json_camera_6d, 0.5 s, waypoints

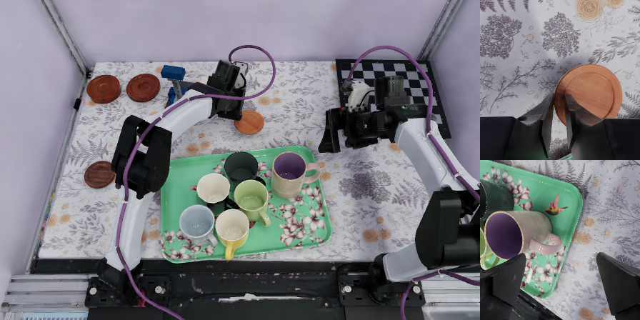R 240 -42 932, -49 1 87, 86 -18 48, 89. L -10 -140 1111, 30 -11 95, 94 21 -28, 12. Camera 948, -3 -51 -86
{"right": {"position": [0.240, -0.042, 0.932], "rotation": [-0.164, -0.983, -0.075, 0.857, -0.180, 0.484], "gripper": 0.089}, "left": {"position": [-0.010, -0.140, 1.111], "rotation": [0.174, -0.971, -0.163, 0.937, 0.214, -0.276], "gripper": 0.012}}

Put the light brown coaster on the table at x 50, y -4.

{"right": {"position": [0.240, -0.042, 0.932], "rotation": [-0.164, -0.983, -0.076, 0.857, -0.180, 0.483], "gripper": 0.089}, "left": {"position": [-0.169, -0.113, 1.068], "rotation": [-0.138, -0.978, -0.155, 0.988, -0.126, -0.084], "gripper": 0.000}}
